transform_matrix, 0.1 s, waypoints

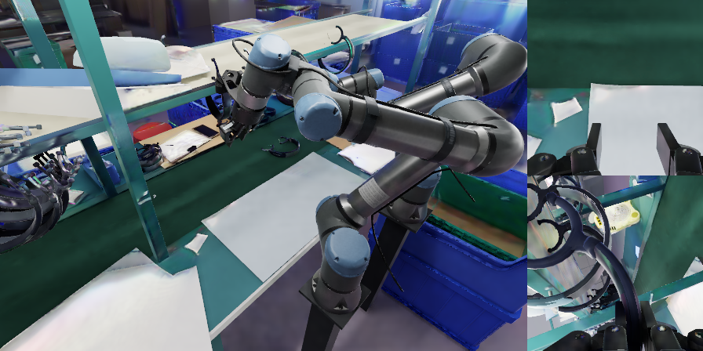R 424 3 423, 53 83 -21, -35 -1 -94, 13. L 380 309 421, 48 -2 -88, 0 -100 3, 42. Camera -170 732 842, 56 -55 -63, -70 -72 0
right matrix: 0.775 -0.350 0.526 0.424 -0.565 -0.012 0.825 0.003 -0.283 -0.937 -0.207 0.423; gripper: 0.013
left matrix: 0.877 0.002 0.480 0.380 0.014 -1.000 -0.022 0.309 0.480 0.026 -0.877 0.421; gripper: 0.042

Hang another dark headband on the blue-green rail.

right matrix: 0.802 -0.246 0.545 0.473 -0.563 -0.006 0.826 -0.003 -0.200 -0.969 -0.143 0.413; gripper: 0.000
left matrix: 0.876 -0.002 0.483 0.381 0.006 -1.000 -0.016 0.309 0.483 0.016 -0.876 0.421
